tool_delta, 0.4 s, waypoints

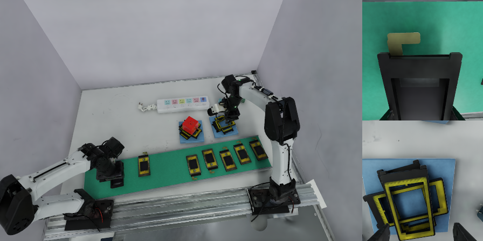R 209 886 599, -14 99 3, -18 -6 98, 67. L -311 891 285, 6 100 -1, 98 -6 17, 57. Camera 967, -2 84 55, 100 3 0

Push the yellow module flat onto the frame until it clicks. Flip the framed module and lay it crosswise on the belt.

R465495504508488489501 L498483506507501499484
